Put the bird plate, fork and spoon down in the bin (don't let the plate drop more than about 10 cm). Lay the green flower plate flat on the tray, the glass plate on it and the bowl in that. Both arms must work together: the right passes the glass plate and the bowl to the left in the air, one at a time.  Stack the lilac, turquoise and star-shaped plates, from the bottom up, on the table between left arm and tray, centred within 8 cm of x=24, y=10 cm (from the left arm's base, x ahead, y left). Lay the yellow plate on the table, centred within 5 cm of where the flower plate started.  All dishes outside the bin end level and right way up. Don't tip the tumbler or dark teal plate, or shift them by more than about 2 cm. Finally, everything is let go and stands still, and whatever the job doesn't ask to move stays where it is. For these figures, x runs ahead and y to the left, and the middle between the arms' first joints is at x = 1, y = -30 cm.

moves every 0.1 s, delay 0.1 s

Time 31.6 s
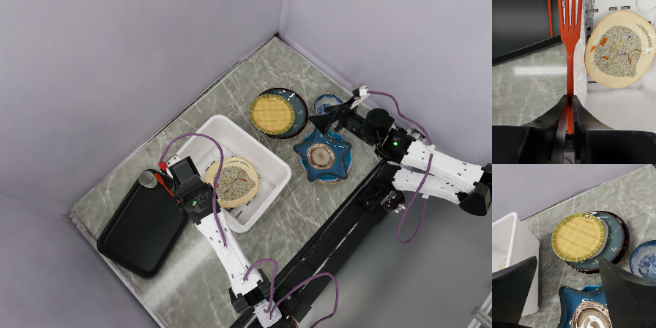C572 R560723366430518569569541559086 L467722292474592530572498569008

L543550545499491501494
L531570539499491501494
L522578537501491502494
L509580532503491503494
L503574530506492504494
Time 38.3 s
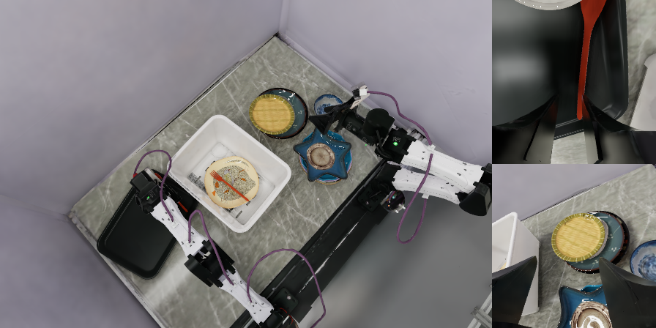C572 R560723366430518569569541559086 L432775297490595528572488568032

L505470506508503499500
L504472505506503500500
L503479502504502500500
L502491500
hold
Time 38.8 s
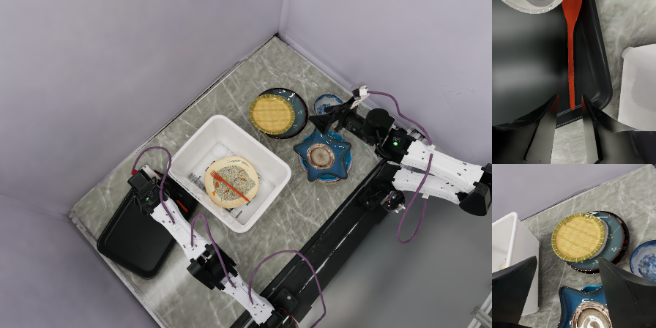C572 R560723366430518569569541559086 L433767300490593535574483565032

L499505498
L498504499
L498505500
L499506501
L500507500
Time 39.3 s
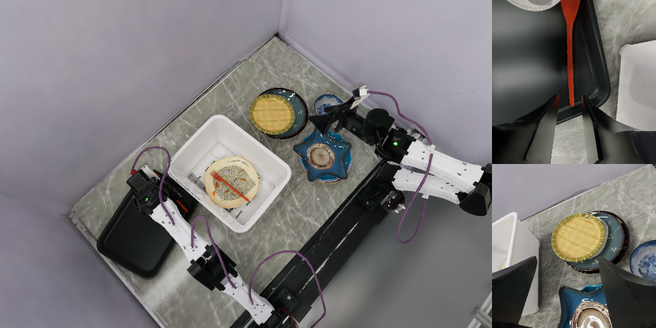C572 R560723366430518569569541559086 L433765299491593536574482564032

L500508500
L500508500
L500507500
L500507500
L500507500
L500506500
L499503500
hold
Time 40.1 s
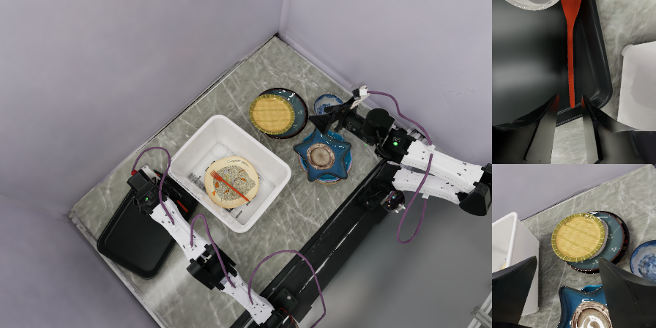C572 R560723366430518569569541559086 L433767299492593535574482565032

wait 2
L499502503
L499504505
L499506507
L500507508501499500500
L500506509
L500505510
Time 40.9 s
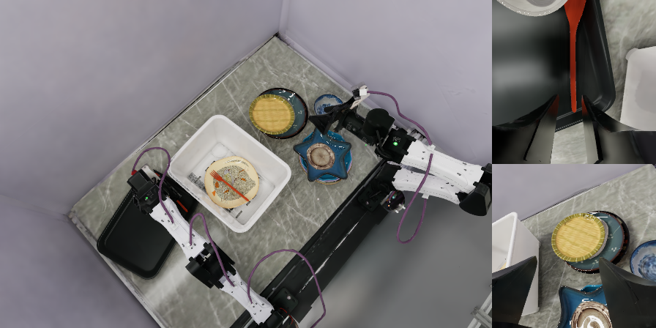C572 R560723366430518569569541559086 L433769299492594534574483565032

L501506510
L501506510
L501506509
L501507508
L501508507
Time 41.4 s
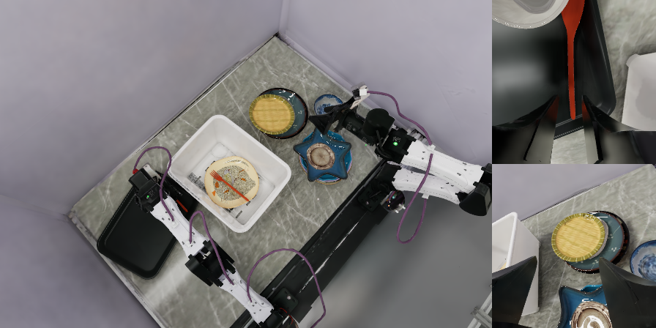C572 R560723366430518569569541559086 L432772301492594534574483565032

L501507507
L502508506
L503511504
L504513503
L505516501
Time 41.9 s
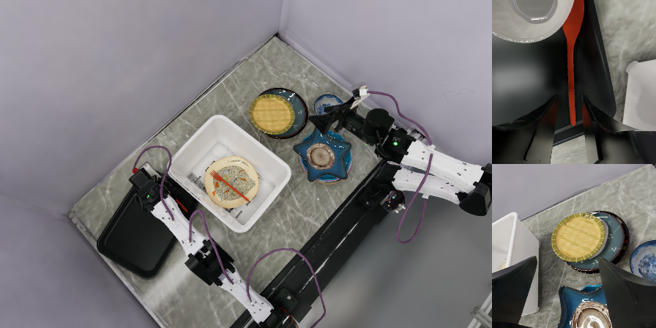C572 R560723366430518569569541559086 L431773303490593536575483564032

L506516501
L506516501
L505512501
L504508502
L500500500500500500500
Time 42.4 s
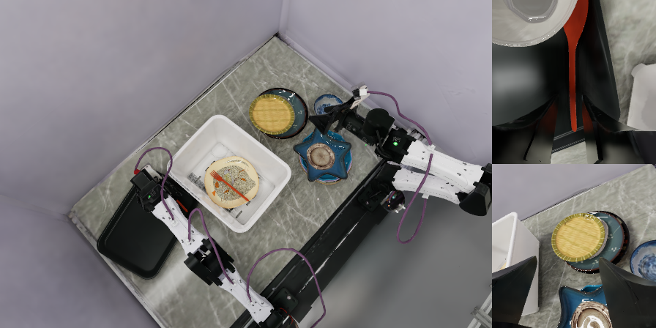C572 R560723366430518569569541559086 L431776303490593536575483564032

L500500500
hold
hold
hold
L501500499500500499468
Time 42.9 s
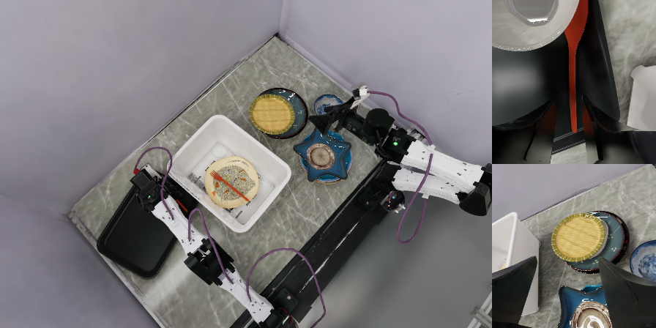C572 R560723366430518569569541559086 L431776303490593536575483564032

L501500499500500499468
L501500499500500499480
L502500499500500499495
L501500499500500500495
L501500499500500500495
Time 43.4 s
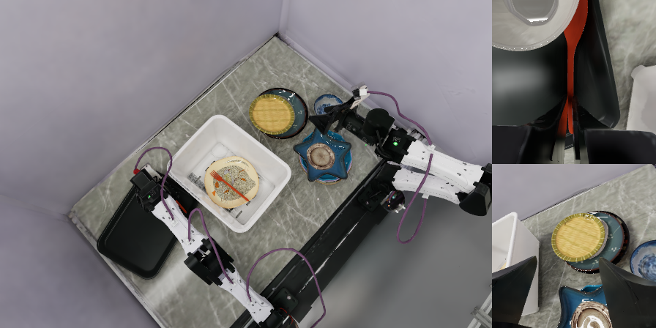C572 R560723366430518569569541559086 L431776303490593536575483564007

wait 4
L502494500500501499495
L503487500501502499495
L503480501502503497495
L504474502503504496495
L502471504505504495495
L503477502506505493495
L505487499505504491495
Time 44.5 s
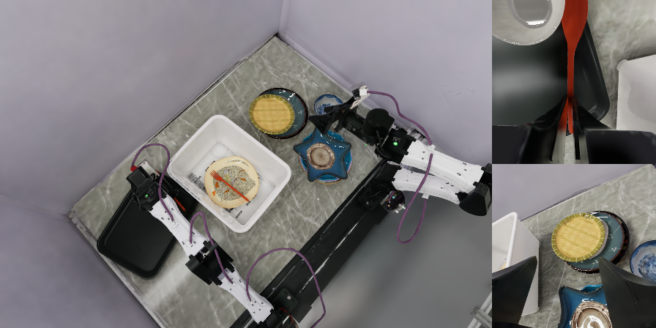C572 R560723366430518569569541559086 L431768304492591539576480562007

L506493497504504490495
L511493493503504491495
L515491490504503493495
L520488484504503493495
L519475484507502496495
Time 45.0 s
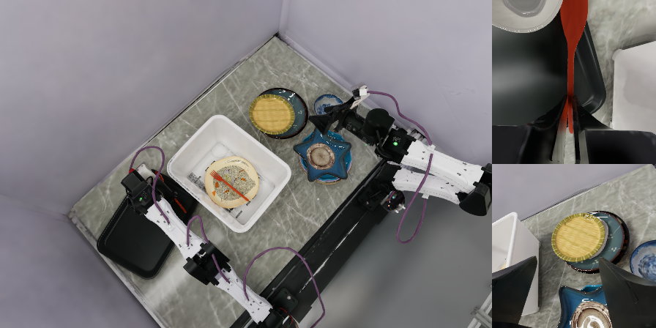C572 R560723366430518569569541559086 L435770300504592539573471561007

L512456489513501501495
L510449490515501503495
L516442482513498502495
L522439474510495501495
L516425476507491503495
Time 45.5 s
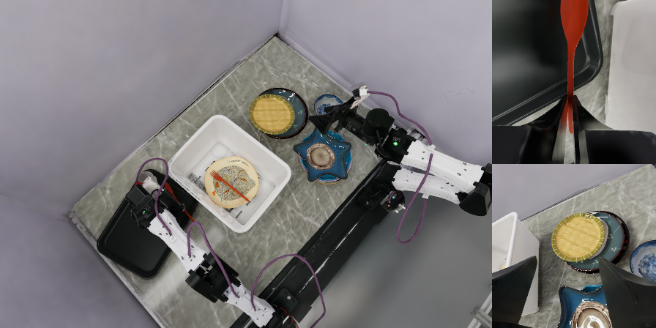C572 R560723366430518569569541559086 L444763290510590542570464562007

L508410482506488505495
L498400493506487508495
L496398496503487509495
L511409505500487510495
L528424513496488510495
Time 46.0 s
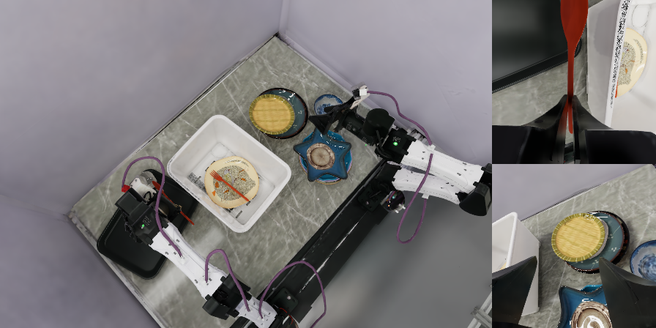C572 R560723366430518569569541559086 L443731287495586550566465566007

L551475524490489507495
L567511535486492504495
L566542534484492503495
L552538536489492508495
L539532538495491512495
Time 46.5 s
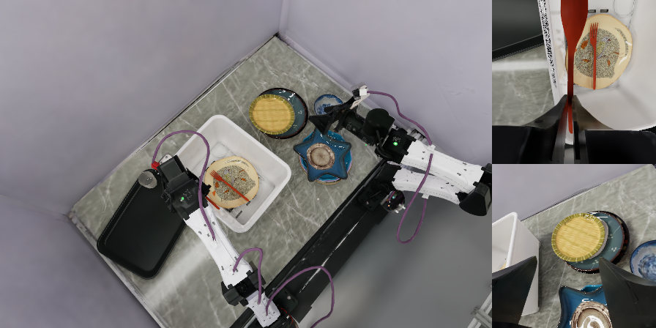C572 R560723366430518569569541559086 L467729298489593535567481572007

L533528538498492513495
L532534539498493511495
L534543540497494509495
L528555535496494506495
L524563529494494504495
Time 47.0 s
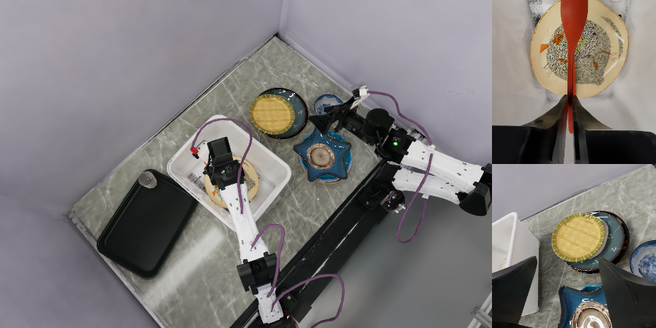C572 R560723366430518569569541559086 L486744311481595526568494573007

L512556519497494504495
L503543515500495504495
L497531511503496505495
L494523512505496505495
L495516512504497504495
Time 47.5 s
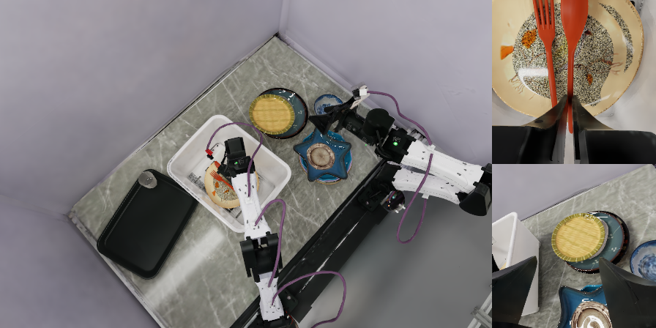C572 R560723366430518569569541559086 L492763314480596518566500575007

L496508510504498504495
L496502510503498503495
L497502507502498503495
L498502505501498503495
L497502505501498503495
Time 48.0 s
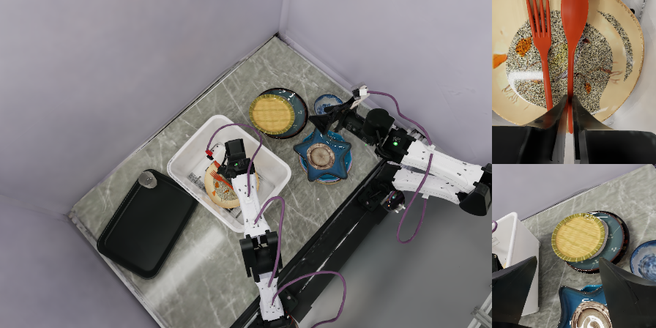C572 R560723366430518569569541559086 L492766315479596520565499576007

L498502505501498502495
L499502503
L499500503
hold
hold
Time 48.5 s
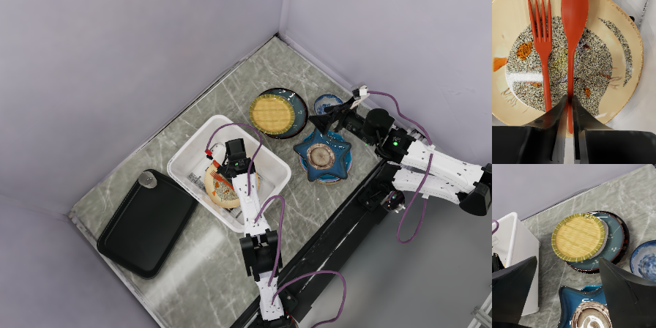C572 R560723366430518569569541559086 L491767316476595521564499577007

L501498501
L501498500
L501498500
L501498500
L501498500
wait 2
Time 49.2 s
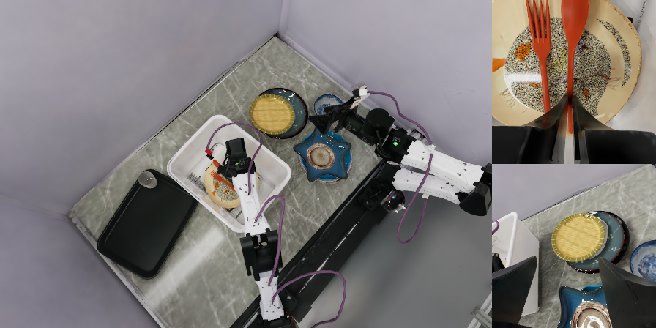C572 R560723366430518569569541559086 L491767317476595521564499577007

hold
hold
R504502500497498500460 L501500499500500500536
R509505500493496501460 L502500499500500499536
R517509500487494501460 L502501499500500499531
R522511498482491502478 L501500499
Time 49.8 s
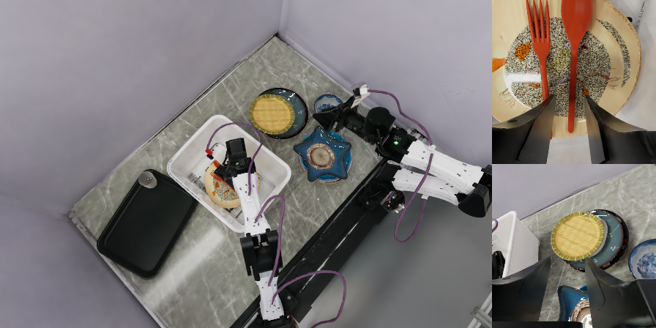C572 R561724367430520568569542559045 L491767317476595521564499577041

R526514493476487501483 L504493497
R527516489471484501493 L506485495
R528515484468482501500 L509475493
R527518481466480500500 L511465493501501500500
R528522478465479497500 L516446494502508501500
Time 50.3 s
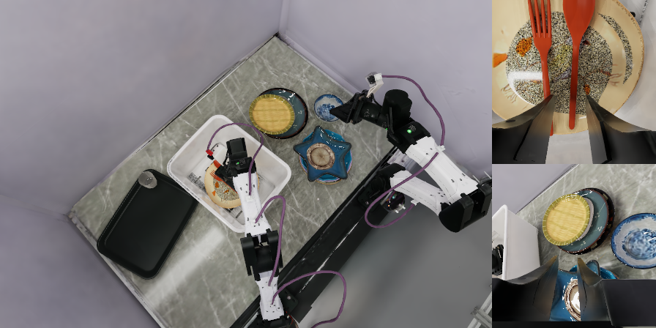C572 R575729371427537558567558547026 L492766316476595519564501577042

R530523476465479496500 L520429494502515503500
R533522475466481494500 L525417497503524504500
R536522474467483493500 L527415497503530505500
R538522473468485490500 L532429494500535505500
R541521473469486488500 L533445489498537505500
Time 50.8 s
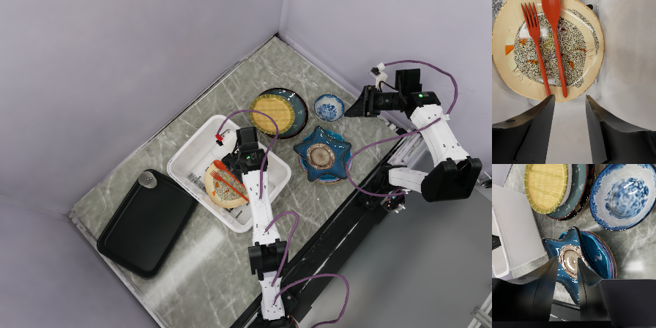C572 R590739371427562529568567530026 L499744319477593528577500564042

R541519474472489487500 L535464487496538506500
R542518476474491484500 L535479487494538506500
R539515477479493484500 L536483490496538506500
R535512479481495485500 L537479494499539506500
R529508481485496487500 L538479497502539506500
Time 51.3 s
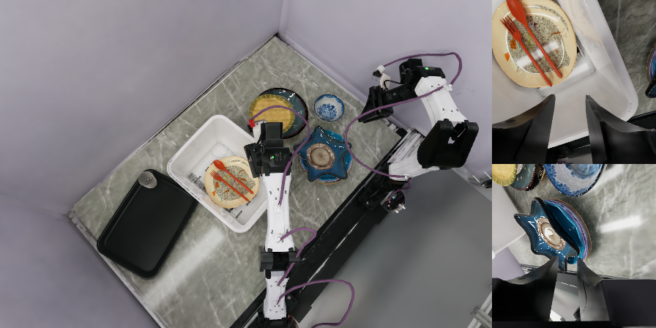C572 R605747369438578503577561517026 L513733318485593533596506526042

R524505484487497490500 L538477497503539505500
R515501486490498494500 L538476498504539505500
R509499487492499497500 L538477498505539504500
R504497488493499499500 L538481499504539504500
R502496488494499500500 L539483500504539503500
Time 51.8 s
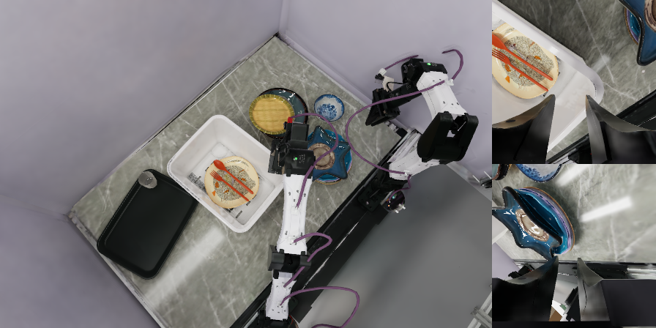C572 R612750367447585496584553515026 L528731318496594535598511482042

R501495489494499501500 L539487501504539503500
R500495489494499501500 L538492501503539503500
R500495490494500501500 L538501500501539504500
R500497492496500501500 L537507501500539504500
R500498495497500501500 L538515501498539504500
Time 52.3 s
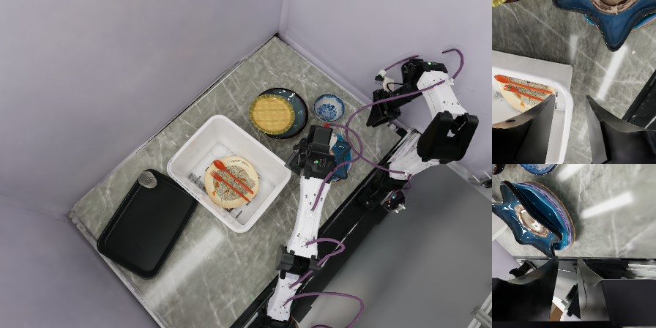C572 R612750365447585493584553514026 L542730318507593535580515443042

R500499497 L538523501496539504500
L538531502495539505500
L539535501495539505500
L539534500496538505500
L539533500496536504500
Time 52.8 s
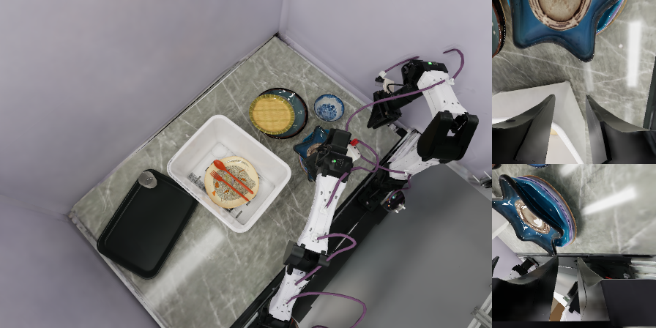C572 R612749364447584491583554512026 L555738318514596525548516414042

L535534500497532503500
L531534501497528502500
L525528502499523501500
L522523503500519500500
L516518503499514499500
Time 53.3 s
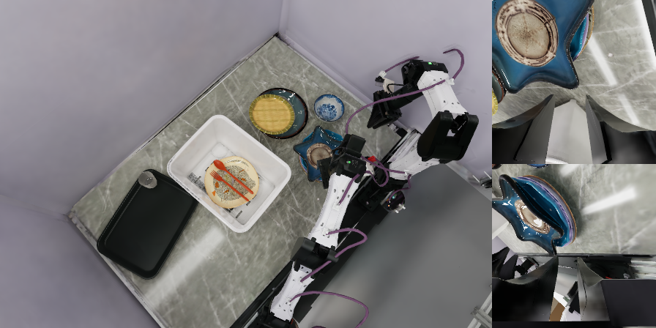C572 R612749364447584491583554512026 L566747317516597517517515403042

L511515502499509499500
L507512501499506498500
L506507501499505498500
L505506500499504498500
L505504500499504498500
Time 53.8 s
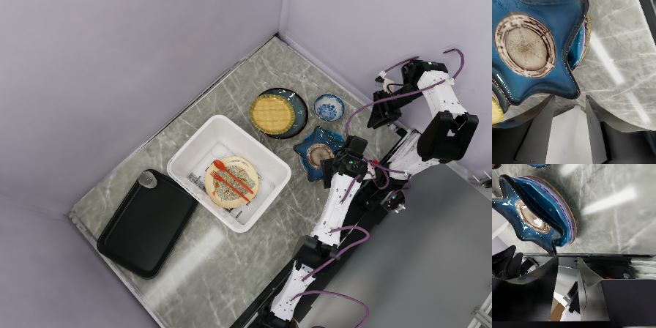C572 R612749364447584491583554512026 L568750318516597516510514402042

L504504500499503498500
L503504500
L502504500
L501504499
L500504499
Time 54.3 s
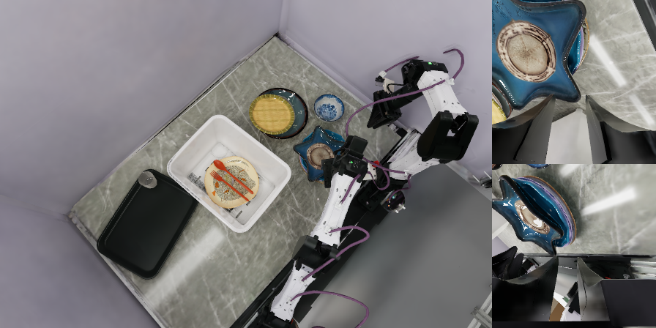C572 R612749364447584491583554513026 L570750318519597515507514401042

L499503499
L499502499
hold
hold
hold
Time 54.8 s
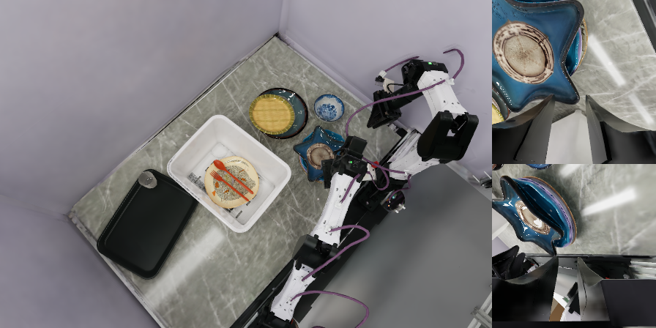C572 R612749364447584491583554513026 L570752318519597514507513401042

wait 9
L504498503503499500500
L507499506505498500500
L511498509508497501500
L512495511510495501500
L510499513509495501500
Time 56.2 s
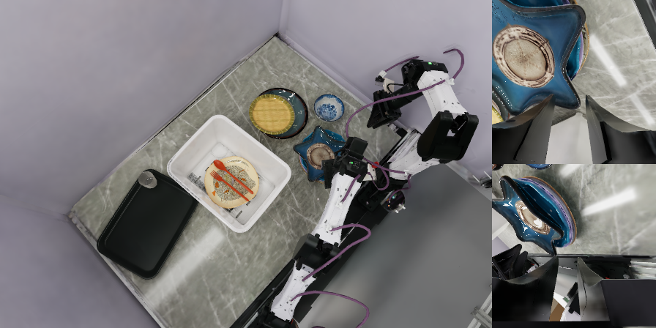C572 R612749364447584491583554513026 L571754319518597516508515401042

L507505512507496500500
L505508512505496499500
L501513511504496500500
L501513511503497500500
L501516511503497500500
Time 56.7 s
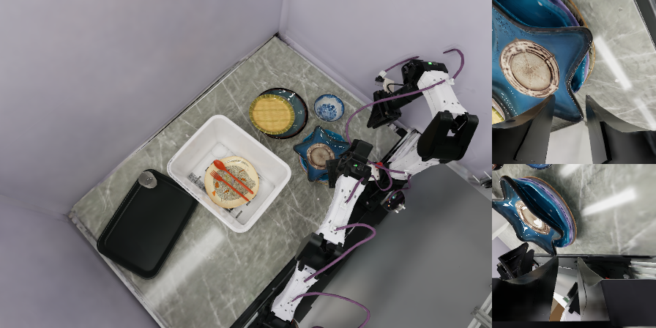C572 R612749364447584491583554513026 L575757321518596521508520402042

L501515510502497500500
L501517509501497501500
L500514507
L499511505
L499505504
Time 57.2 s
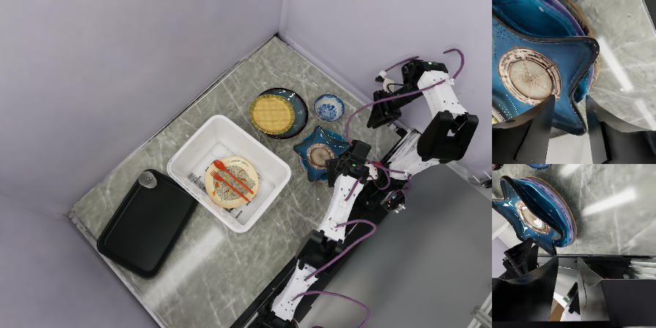C572 R612749364447584491583554513026 L576762323518596522509521403042

L499502504
L499502503
L499502503
L499502503
L499502502
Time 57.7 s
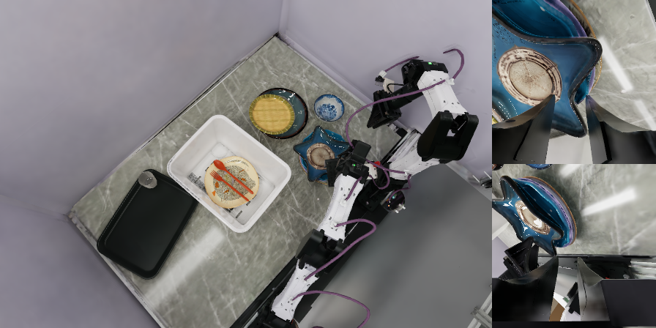C572 R612749364447584491583554513026 L575762323517596523510522403042

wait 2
L501498501
L501498501
L501498501
L501498501
L501498501
hold
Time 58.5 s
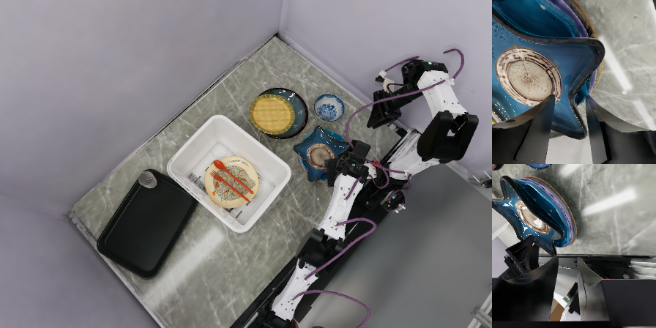C572 R612749364447584491583554513026 L575763324516596524511522403042

hold
hold
hold
L500500499500501500460
L500500499500501500460
L500500499500501500472
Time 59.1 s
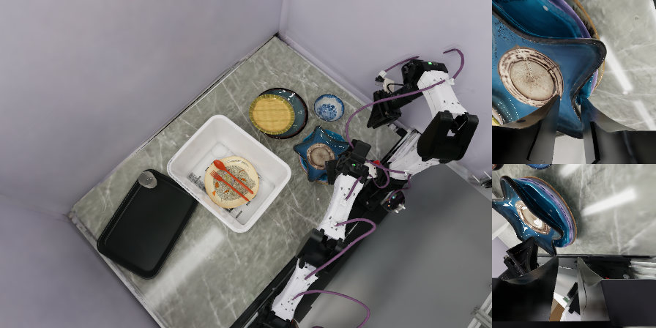C572 R612749364447584491583554513026 L576763324517596524511522403019

L498500500500500500493
L497499501500500500493
L498499501500500500493
L498499500
L498499500
L498499501
L498499500
L498499500
L498499500
L498499500
L498499500
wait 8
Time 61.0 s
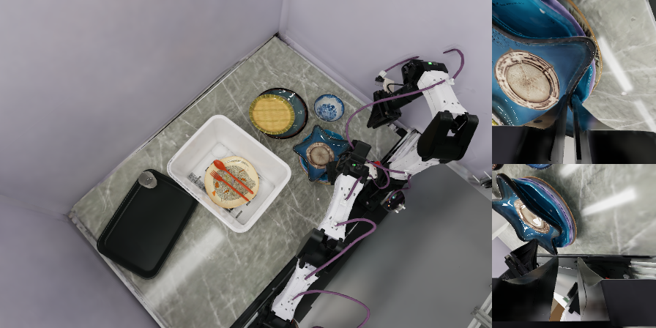C572 R612749364447584491583554513026 L576763323517596523510522403008

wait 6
R506504493 L501491501
R512508487 L504482501
R518517472 L502466499503499499493
R520526458500498501500 L502453500506499497493
R503532453501496500500 L497439492508499497493
R486535456502494499500 L490419486509499497493
